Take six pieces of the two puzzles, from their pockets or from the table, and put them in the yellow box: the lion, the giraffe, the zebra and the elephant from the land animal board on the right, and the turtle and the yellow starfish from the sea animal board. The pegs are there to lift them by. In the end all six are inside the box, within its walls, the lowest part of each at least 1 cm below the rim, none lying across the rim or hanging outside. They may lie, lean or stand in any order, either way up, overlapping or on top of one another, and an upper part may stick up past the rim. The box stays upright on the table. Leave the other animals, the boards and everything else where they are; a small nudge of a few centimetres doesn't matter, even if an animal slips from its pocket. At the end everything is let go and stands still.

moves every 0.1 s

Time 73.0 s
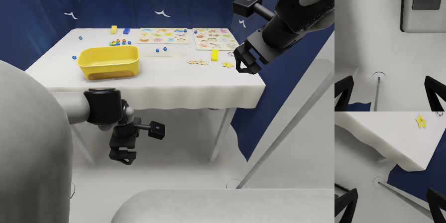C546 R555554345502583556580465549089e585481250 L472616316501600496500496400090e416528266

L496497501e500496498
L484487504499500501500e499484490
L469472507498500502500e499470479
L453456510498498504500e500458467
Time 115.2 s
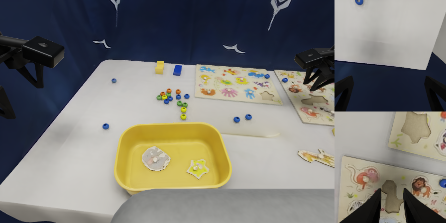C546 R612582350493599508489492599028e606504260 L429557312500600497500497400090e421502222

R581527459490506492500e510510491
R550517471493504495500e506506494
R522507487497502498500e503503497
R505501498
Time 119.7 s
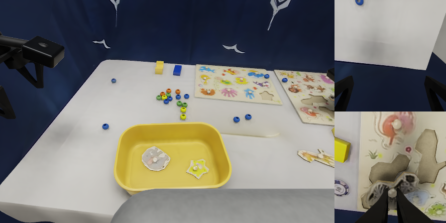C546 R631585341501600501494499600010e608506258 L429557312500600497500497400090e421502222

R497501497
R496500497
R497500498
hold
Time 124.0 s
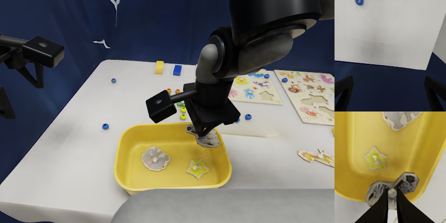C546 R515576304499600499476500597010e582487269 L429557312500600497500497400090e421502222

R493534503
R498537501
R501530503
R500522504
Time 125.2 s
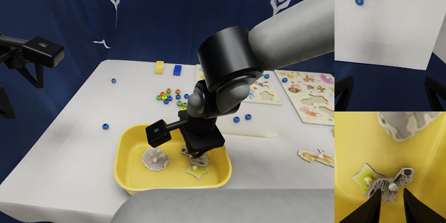C546 R515592304500600498477502597029e577492280 L429557312500600497500497400090e421502222

R500500505
R503477510
R506453515
R512442528
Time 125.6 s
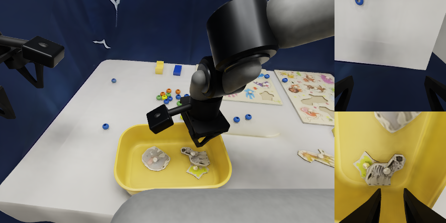C546 R516582308500600498475502597029e579488274 L429557312500600497500497400090e421502222

R516448535
R514472523
R505489507
R499500497
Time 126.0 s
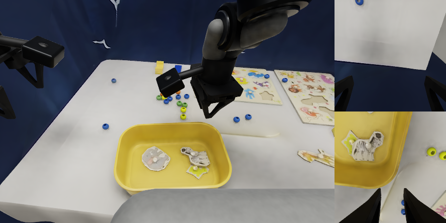C546 R521571317500600501477499597029e581485267 L429557312500600497500497400090e421502222

R498500496
R498501496
R499501496
R499500497
R499500498
hold
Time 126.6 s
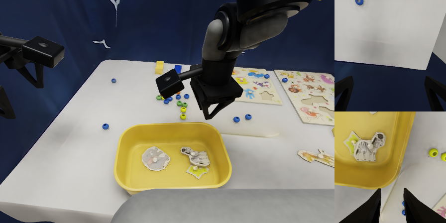C546 R520571316500600500477500597029e581485267 L429557312500600497500497400090e421502222

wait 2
R499500503e500500501
R499499512501500501500e499502505
R499498525501501502500e499504510
R501497540502502503500e498507515
R503498550502503504500e497510520
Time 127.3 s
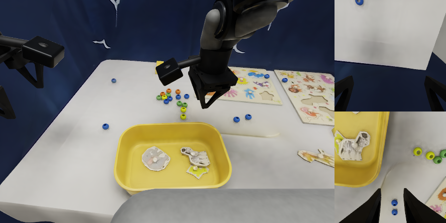C546 R519570326496600501477498597029e581487271 L429557312500600497500497400090e421502222

R505499556502503504500e497513523
R510501561502503503500e496515526
R515505563502503502500e495518527
R520509563501504501500e494520528
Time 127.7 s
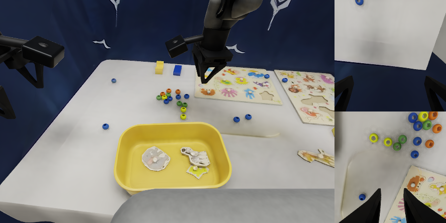C546 R524570350492600505481494598029e579493281 L429557312500600497500497400090e421502222

R526513561500505500500e494523528
R530518556500505499500e494524527
R534522550499504499500e494525525
R537525543498504498500e494525523
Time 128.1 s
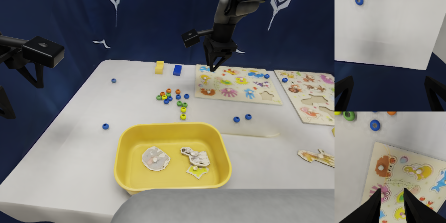C546 R534574370493600506486493599029e577500290 L429557312500600497500497400090e421502222

R538525536497505497500e494524520
R536526528496505496500e494523518
R532525521496504497500e494520515
R528523514497503497500e495517511
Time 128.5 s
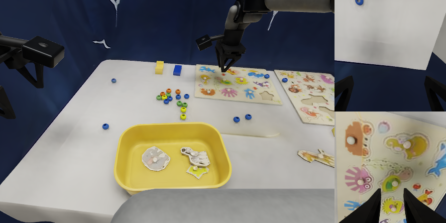C546 R550584383498600502492498600029e575509297 L429557312500600497500497400090e421502222

R523517509498502497500e497512508
R514511505e498508505
R506505503e499504503
R503502501
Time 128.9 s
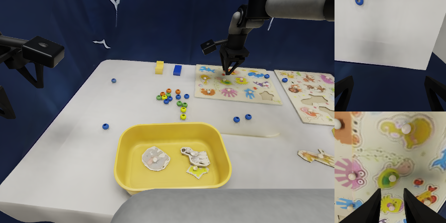C546 R554588384499600500493500600029e574512299 L429557312500600497500497400090e421502222

R503501501
R504501501
R503501501
R504501501
R503501501
R502501501
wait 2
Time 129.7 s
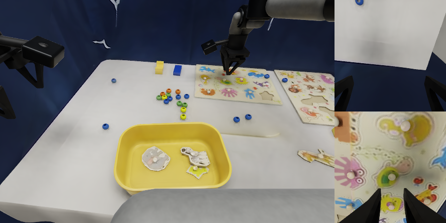C546 R554588385500600500493500600029e574512299 L429557312500600497500497400090e421502222

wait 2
R500507500
R500513500
R500516500
R500513501
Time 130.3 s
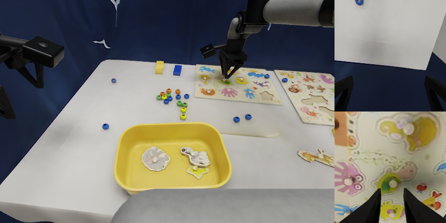C546 R554592384499600499493500600029e574514300 L429557312500600497500497400090e421502222

R501509501
R502508501
R502508501
R501509501
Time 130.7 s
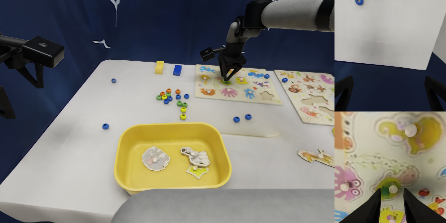C546 R554594384499600500493500600029e574515300 L429557312500600497500497400090e421502222

R501509501
R501507501
R502504501
R502502502
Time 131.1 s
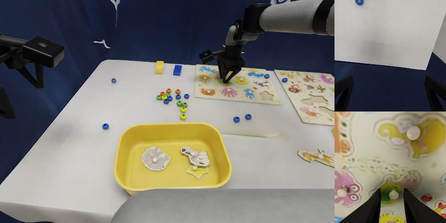C546 R554597384499600499493500600029e574516301 L429557312500600497500497400090e421502222

R502501502
R502501501
hold
hold
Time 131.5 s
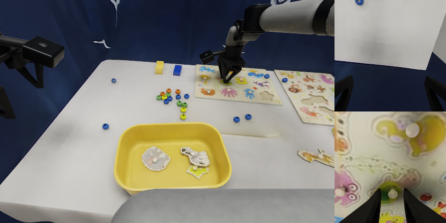C546 R554597384499600500493500600029e574516301 L429557312500600497500497400090e421502222

hold
hold
R500500500500501500471
R500500500500501500471
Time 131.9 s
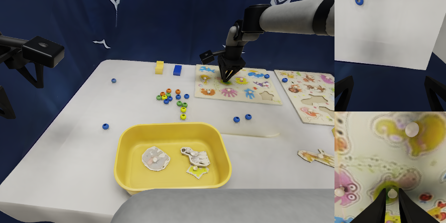C546 R554597384500600500493500600013e574516301 L429557312500600497500497400090e421502222

R500500500500500500484
R500499500500500500491
R500499500500500500491
R499500500500500500491
R500496500
R500491500
R500474500
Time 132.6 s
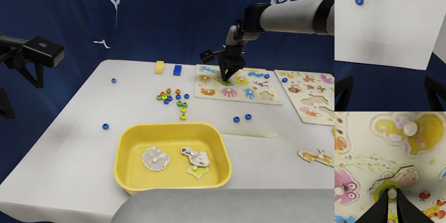C546 R554596385500600501493499600010e574516301 L429557312500600497500497400090e421502222

R500458500
R500467500
R499485500
R498500497
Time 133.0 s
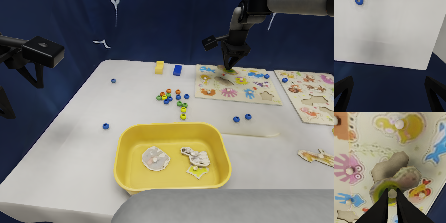C546 R555585386500600502494498600010e574511298 L429557312500600497500497400090e421502222

R499503496
R498502496
R498502496
R499502497
R501501499
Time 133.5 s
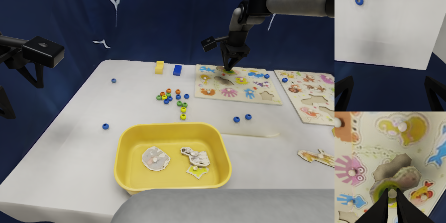C546 R554585385500600501493499600010e574511298 L429557312500600497500497400090e421502222

R501501499
hold
hold
hold
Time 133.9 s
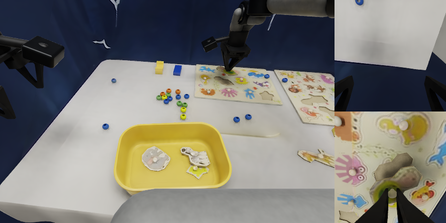C546 R555585385500600501494499600010e574510298 L429557312500600497500497400090e421502222

hold
R493487491
R487474481
R483470477501499500491
R484472478502498500491
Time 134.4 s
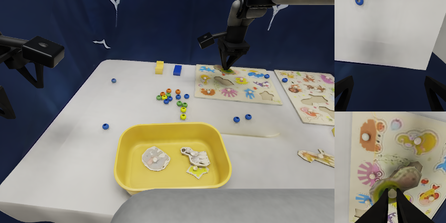C546 R549580378499600499492501600010e576506294 L429557312500600497500497400090e421502222

R485484474
R484491472501499499491
R483491473502498499491
R482491474503498500491
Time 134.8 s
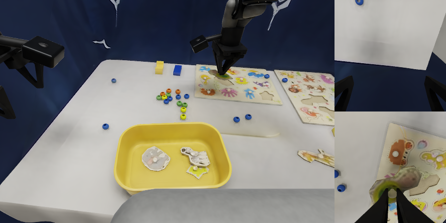C546 R541576364500600498488502599010e578499288 L429557312500600497500497400090e421502222

R482493474503499500491
R483496474502499500491
R482496473502498500491
R482496473502498500491
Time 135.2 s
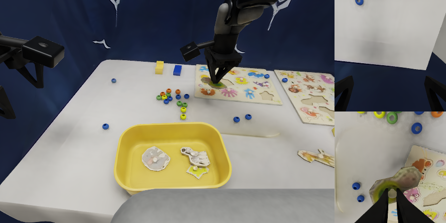C546 R534576353499600498486502599010e579495283 L429557312500600497500497400090e421502222

R482496473503498499491
R482496474503498499491
R481497473
R482497474502499500491
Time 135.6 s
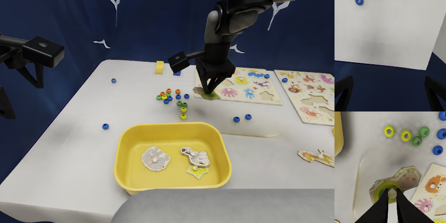C546 R525576339500600498483502599010e578491279 L429557312500600497500497400090e421502222

R481497473502498500491
R481496473502498500491
R480495474503498500491
R479495474503498500491
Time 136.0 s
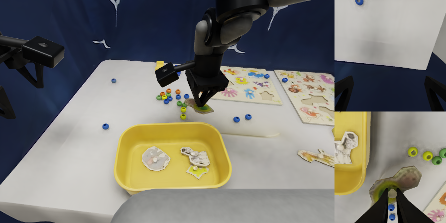C546 R518576327500600498482502598010e577489277 L429557312500600497500497400090e421502222

R479497473502497500491
R478497473502497500491
R478498472502497500491
R478498472503497500491
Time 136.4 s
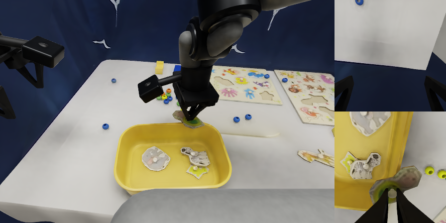C546 R511576317499600498479502598010e575488277 L429557312500600497500497400090e421502222

R479499472502497500491
R481507475502498500491
R483517479
R489528487
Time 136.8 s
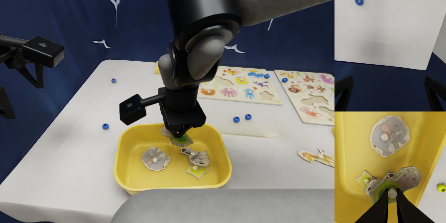C546 R503580306499600500477500597010e570488281 L429557312500600497500497400090e421502222

R495535495
R500531500
R498522502
R495513504
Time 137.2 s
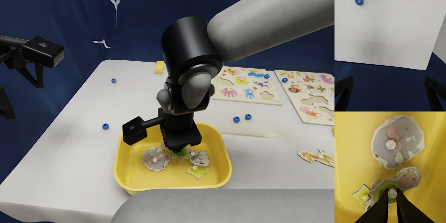C546 R504590304500600499477501597010e568493287 L429557312500600497500497400090e421502222

R496511503
R497506503501499500521
R497501504502499500521
R498499505502500501517
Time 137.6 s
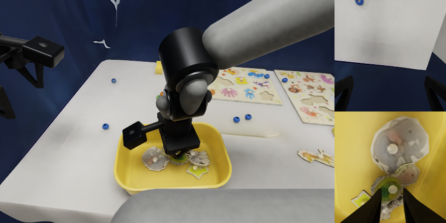C546 R503593303501600498476502597028e567495289 L429557312500600497500497400090e421502222

R498499504
R498499505
R498499505
R498499504
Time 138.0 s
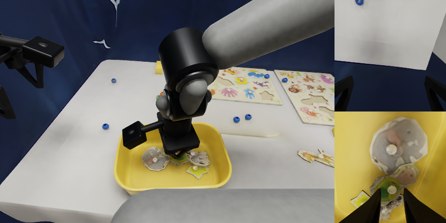C546 R503593304500600499476501597029e567494287 L429557312500600497500497400090e421502222

R505476507
R512453509
R523442517
R532449519
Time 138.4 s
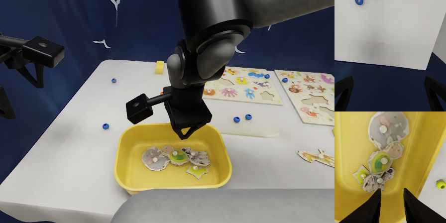C546 R506579308499600500476500597029e573488279 L429557312500600497500497400090e421502222

R524472512
R509490503
R499501495
R499501495
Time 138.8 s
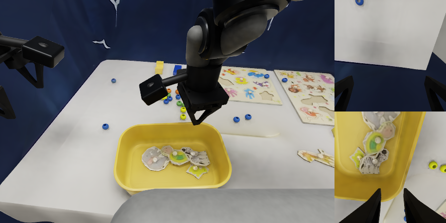C546 R513571312499600502478498597029e578485271 L429557312500600497500497400090e421502222

R499501496
R499501496
R499501496
R500501497
hold
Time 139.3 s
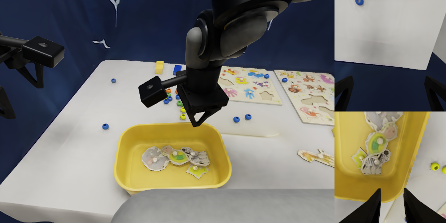C546 R513572311499600501477499597029e578485271 L429557312500600497500497400090e421502222

hold
hold
R499499504e500501501
R498496516501501503500e502503503
R497491534502502507500e506506506
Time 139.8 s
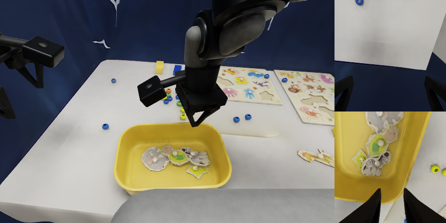C546 R512571313497600500476500597029e579486272 L429557312500600497500497400090e421502222

R501485555504504509500e510511509
R510483569505506510500e513514512
R521484578505508511500e515517513
R536487584505509510500e516520513
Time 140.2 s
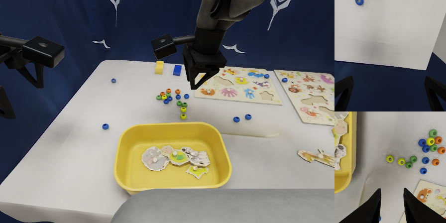C546 R514565336485599506481491598029e582490276 L429557312500600497500497400090e421502222

R554492585505510507500e517522513
R572500581504511504500e518524513
R589510573502512502500e518526512
R604519561500513499500e518527511
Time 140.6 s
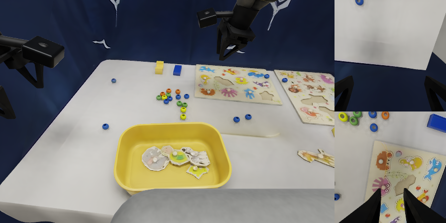C546 R544564371480597515495484599029e589500282 L429557312500600497500497400090e421502222

R614528544498513496500e517527509
R617535526495513494500e516526507
R615539510493512492500e514525506
R607540496491511492500e513523505
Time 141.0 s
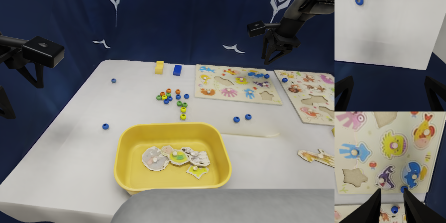C546 R583574380489599513508488599029e595509284 L429557312500600497500497400090e421502222

R594537485491510493500e511520503
R579531480491509493500e509516501
R560523481493506495500e507512501
R536513488496504497500e504507500
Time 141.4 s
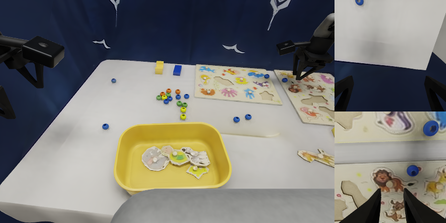C546 R613586374498600501517499598029e598515285 L429557312500600497500497400090e421502222

R516506494498502498500e502503500
R507501499
R504499500
R504500499
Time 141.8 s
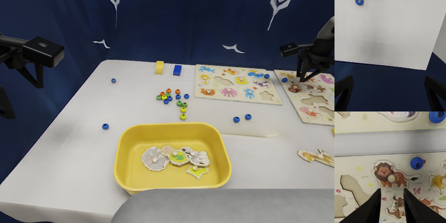C546 R617588373499600500519500598029e598516285 L429557312500600497500497400090e421502222

R504501499
R504501499
R504501499
R503501499
R502501499
R502500500
hold
